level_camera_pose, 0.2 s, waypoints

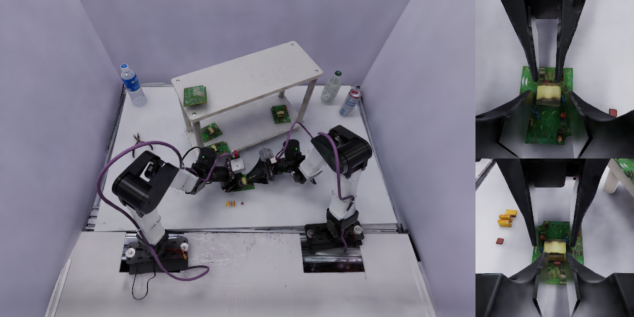R 59 902 444, -97 17 -19, -19 -1 98, 18. L 28 903 435, 89 41 17, 19 -1 -98, 39. Camera 941, 1 86 51, 100 -1 0
R515725361403517481481499598018 L507726359589541517519499402039

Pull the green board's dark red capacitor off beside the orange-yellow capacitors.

R515727360404519480480502598018 L508726359589542516518499402038
